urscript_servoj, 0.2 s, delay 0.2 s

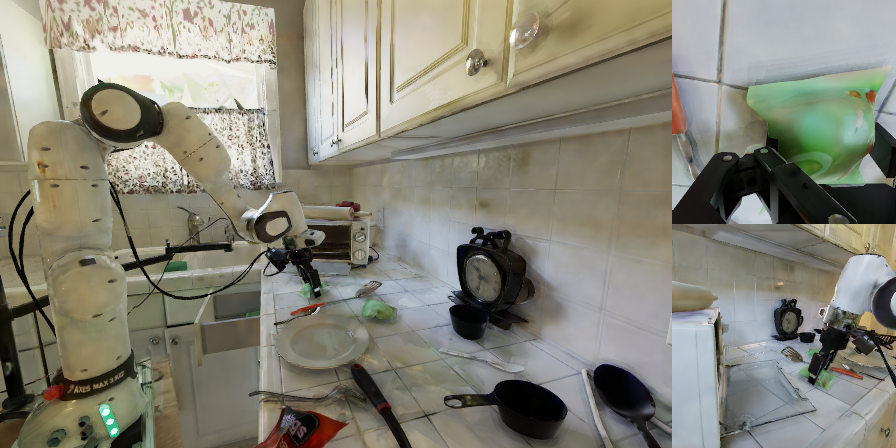R joints 14 1 -11 -142 -6 158 16, 542 31 10, 26 -2 -97, 11 99 1, 66. Camera 130 -728 368, 55 82 -15, 83 -56 -2
servoj([0.2487, 0.0188, -0.1951, -2.4730, -0.1112, 2.7635, 0.2840])
rq_move(63)

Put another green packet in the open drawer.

servoj([0.2435, 0.0281, -0.1929, -2.4645, -0.1300, 2.7589, 0.2956])
rq_move(179)
